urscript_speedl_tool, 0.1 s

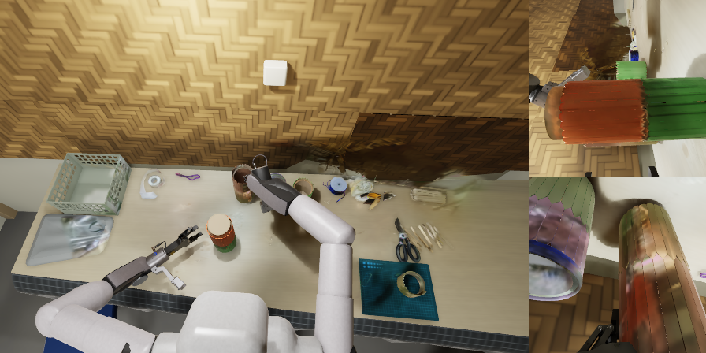R -38 1079 596, -18 83 53, -95 0 -32, 11. L -256 1124 361, 79 0 62, 0 100 0, 70. Camera 1259, 1 88 48, 100 -2 0

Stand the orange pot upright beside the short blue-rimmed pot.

speedl(in_tool([0.012, 0.000, 0.013, 0.00, 0.00, 0.00]), a=5) # right
rq_move(255) # right
speedl(in_tool([0.000, 0.000, 0.000, 0.00, 0.00, 0.00]), a=5) # left
rq_move(1) # left
